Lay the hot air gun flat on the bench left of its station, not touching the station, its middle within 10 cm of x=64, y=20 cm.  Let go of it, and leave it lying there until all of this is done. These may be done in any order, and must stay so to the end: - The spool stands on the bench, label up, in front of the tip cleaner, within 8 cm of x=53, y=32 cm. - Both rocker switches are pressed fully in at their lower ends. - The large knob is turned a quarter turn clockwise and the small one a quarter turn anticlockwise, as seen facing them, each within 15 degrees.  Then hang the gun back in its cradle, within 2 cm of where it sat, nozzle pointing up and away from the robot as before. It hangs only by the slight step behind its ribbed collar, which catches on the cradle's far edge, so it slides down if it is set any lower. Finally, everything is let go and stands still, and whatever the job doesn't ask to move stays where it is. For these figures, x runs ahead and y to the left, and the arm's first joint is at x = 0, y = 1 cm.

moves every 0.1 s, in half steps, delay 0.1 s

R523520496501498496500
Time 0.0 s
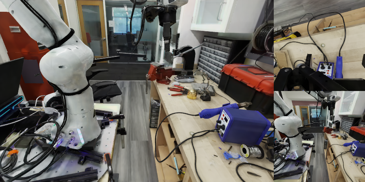C526 R536528406507597477526521594088e420451377

R547538490503498493500
R561552487504498491500
R571562479504498489494
R578566474504496489494
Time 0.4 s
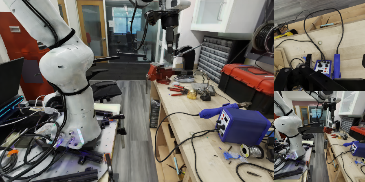C526 R540531406510597479526518595088e422451377

R574560475502496488500
R576560476502496488500
R578560476502494488500
R573558477502494488500
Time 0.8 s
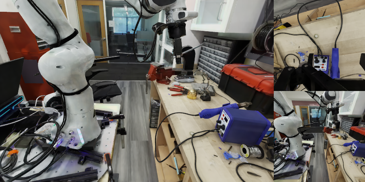C526 R552541403516597482526514596082e430449378

R575560478502494488493
R577562478505496487493
R573558479505496487500
R575560478505496487500
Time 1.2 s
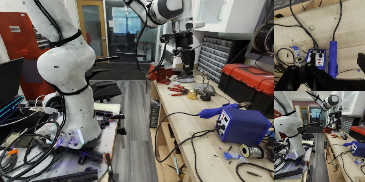C526 R562550401522596485524510597075e440448378

R575562480503496486500
R573560481502498488500
R575562481504498489494
R576560484506498489494
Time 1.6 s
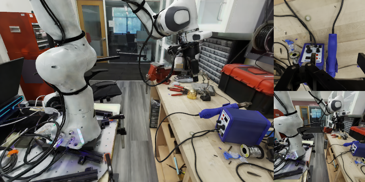C526 R572559398528595487522507597074e450448377

R576554486506500489500
R563538489504500491500
R558532493504500491500
R552524495504500491500
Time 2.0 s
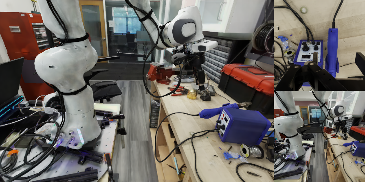C526 R580567396532594490521504598069e461450375

R548522495503500493500
R544518494501502492500
R540516493501502494500
R536512494501502494500
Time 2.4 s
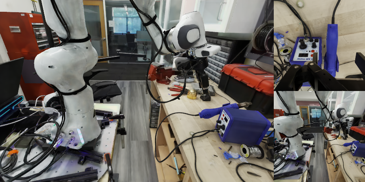C526 R585571396535593491520502598069e467451373

R534512494503500494500
R532510494503500494500
R532510494501500494500
R528508493
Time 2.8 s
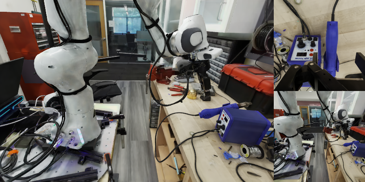C526 R588573395536593492520501598069e470452372

R523504494
R519500497
R517498497
R515496497
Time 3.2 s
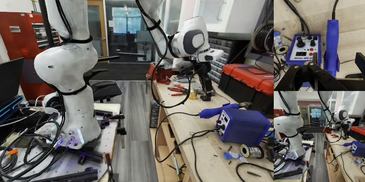C526 R589574395537593492520501598069e472453371

R513496496
R511498496
R509500498
R504500499
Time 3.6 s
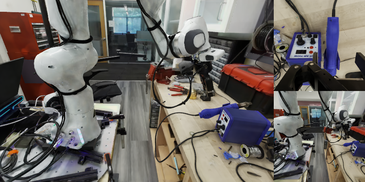C526 R591574395538592492520501598069e473453371

hold
hold
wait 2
R508528501
R518556501
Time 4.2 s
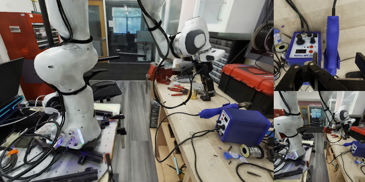C526 R591574394538592492520500598069e474454371

R526578503
R533594506
R539598509
R541592512
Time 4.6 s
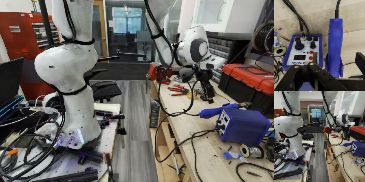C526 R594584393538592491520501598069e482457369

R532566512
R531554510
R527542509
R525538507
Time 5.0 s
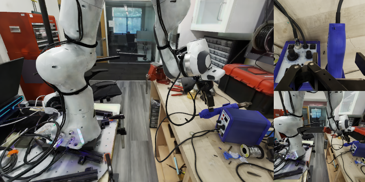C526 R598595394537592492520500598069e491463369

R521534506
R519530506
R517524505
R515520505
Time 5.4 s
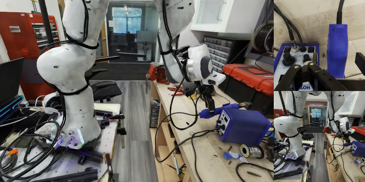C526 R600600394538592492520500598069e496467369

R513518505
R512518502
R511516504
R509510504
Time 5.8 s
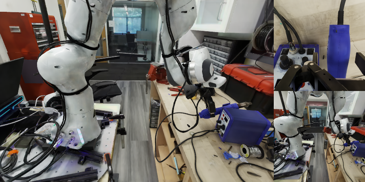C526 R601603394538592492520500598069e498468369

R507506505
R505502505
R503500505
R503498505
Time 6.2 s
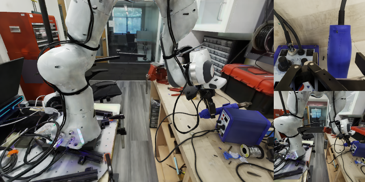C526 R602604394538592492520500598069e499470369

R503498505
R501498504
hold
hold
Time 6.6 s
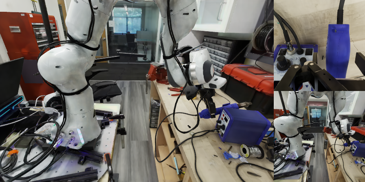C526 R602604394538592492520500598069e499470370

hold
hold
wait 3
R500500500500498500460
R500500500500498500460
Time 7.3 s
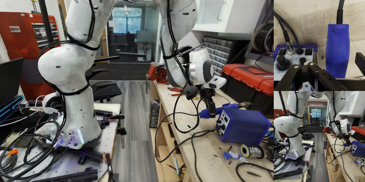C526 R602604395538592492520500598067e499470370

R500500500500498500460
R500500498500498500460
R498500498500498500460
R498500498500498500462
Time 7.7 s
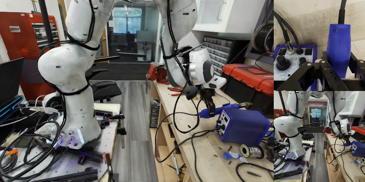C526 R602604395538592492520500598039e499470370

R498500498500498500462
R498500498500500500462
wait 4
R500464498
R502426498
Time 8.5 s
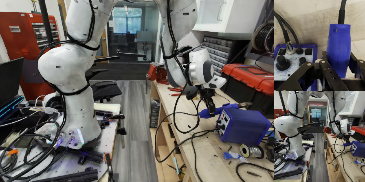C526 R602604395538592492520500598039e499470370

R504400513501496506490
R501382529499492514490
R490412555495486528490
R483448578495480536490
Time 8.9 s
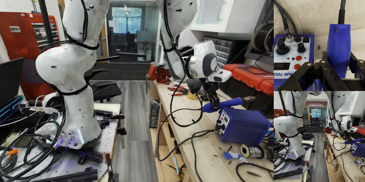C526 R605594397536593495518499598039e496467368

R485478568496482532490
R490502577500480535490
R495516580501478539490
R500516565502484533490
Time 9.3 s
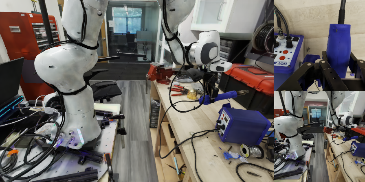C526 R602590406523597495508503600039e496466368

R503532570503482537490
R503546572504480542490
R500566565504478543490
R503576560504480542490
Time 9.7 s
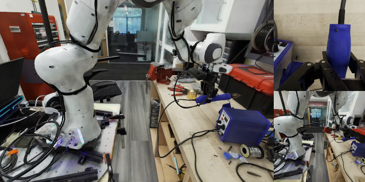C526 R602595413508600496498505600039e503473369

R503576549506482536490
R502558541505486529490
R502544535506490523490
R498530530504492521490
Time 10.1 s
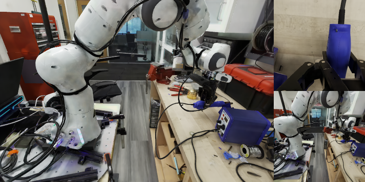C526 R602607417494600496489503599039e512485370

R497520528503494517490
R493514525503496517490
R493510525503496515490
R492508521502496513490
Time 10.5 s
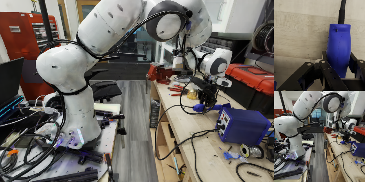C526 R603613418490599497486502599039e516491371

R492508521502498511490
R490508519502498511490
R491506517500498508490
R489502516500498508490
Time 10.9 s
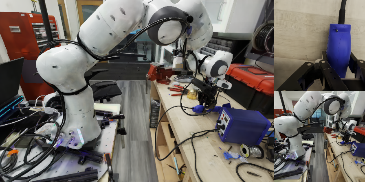C526 R603615419489599497486501599039e517493371

R489502516500498508490
R489502516500498508490
R489502516500498508490
R489502516500498508490
R489502516500500508490
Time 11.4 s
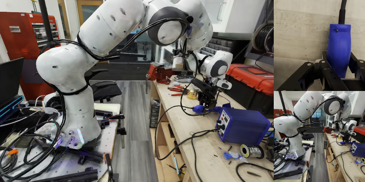C526 R603615419488599497485501599039e517494371

R489502516500500508490
R490502512501500506490
R493502507
R494502501
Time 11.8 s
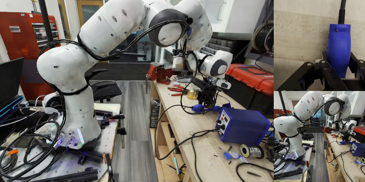C526 R602615421486599497485501599039e517495373

R496502497
R497502495
R497502495
R497502495
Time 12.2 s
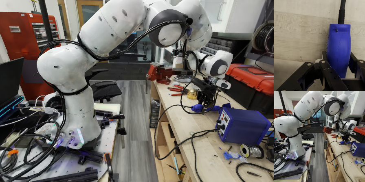C526 R602615422485599497485500599039e517495373

R496502497
R496502497
R496502497
R496502497
R496502497
R496502497500500500524
R496502497500500500524
R496502497500500500524
R500498498500500500515
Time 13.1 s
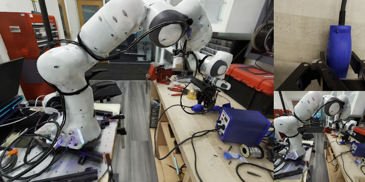C526 R601616421484599497485500599052e518495373

R506490499500500498505
R508486501
R508486501
R506486503
R506488503
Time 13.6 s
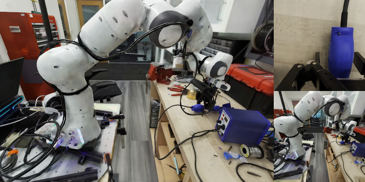C526 R601617421484599497485500599062e518496373

R504492503
R502496502
hold
R498462502
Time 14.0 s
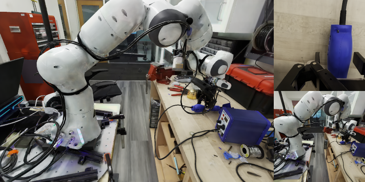C526 R602615421485599497485500599062e517494373

R498420502
R492384490499502496500
R482364476496504491500
R463388450490506478500
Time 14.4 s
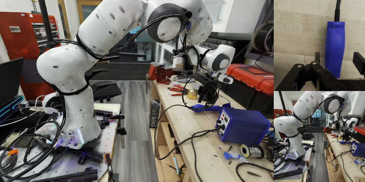C526 R604605422487599498485500599062e515490372

R440420428486510469500
R440460438487512473500
R434482427484514468500
R436492419483516460500
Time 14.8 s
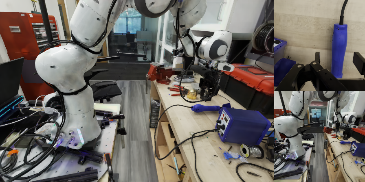C526 R600592416499600495488505599062e504475370

R435492411483518452500
R430486405481518450500
R426480405483518448500
R428476409485518448500
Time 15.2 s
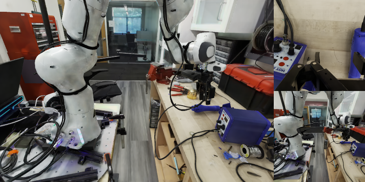C526 R595592403519597485497516599062e494465370

R436484419493518450500
R445496425501518453500
R463512436510514459500
R478526445516512466500
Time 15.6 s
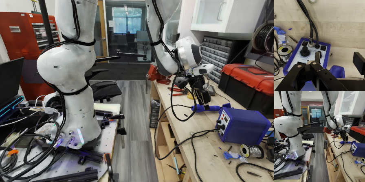C526 R588591389541588476509522597062e484458371

R492540454522510472500
R503550460525508474500
R516562466527506477500
R530570471528506481500
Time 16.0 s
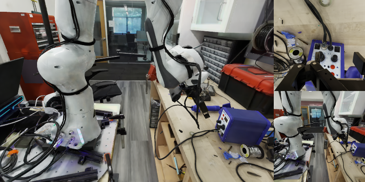C526 R586595380553582479516515598062e484458369

R534558484525504488500
R539554499519502495500
R541548508517502497500
R534534515513500498500
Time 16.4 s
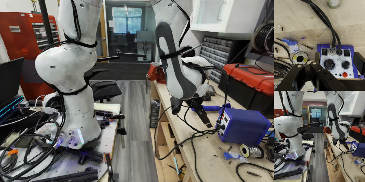C526 R588602373560578484519505598062e490462365

R534534515510498500500
R534532513508498500500
R535532511508498500500
R528528511508498500500
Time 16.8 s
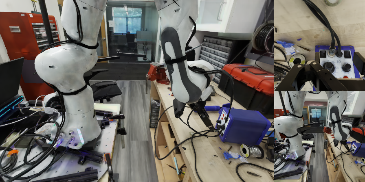C526 R592605373560578486519503598062e494465364

R525526509506500501500
R523526508506500501500
R523526508506500501500
R525526509506500501500
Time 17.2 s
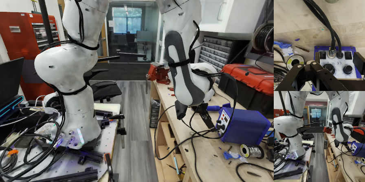C526 R594607373561578486519502598062e497467363

R525528507
R521524508
R515522507
R511518508
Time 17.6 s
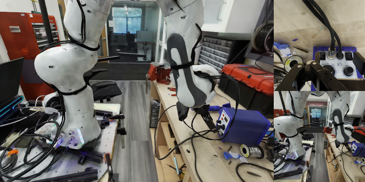C526 R596609373561578486520502598062e499469363

R509516508
R509514508
R507514507
R507512507
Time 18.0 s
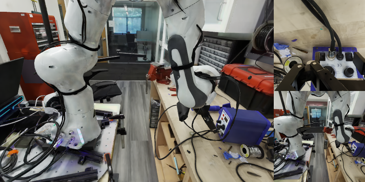C526 R597609373561578486520502598062e499470362

R503510507
R501506506
R499502504
hold
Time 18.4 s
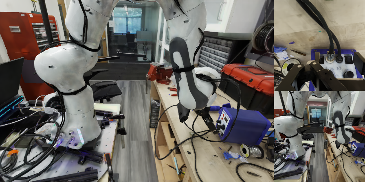C526 R598611374560579487520501598062e501471362

hold
hold
hold
hold
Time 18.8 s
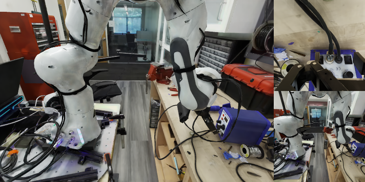C526 R598611374560579488519500598062e501472362

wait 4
R507504497500500500492
R515512497500500500492
R521518496500500500492
R523524494
R521526496
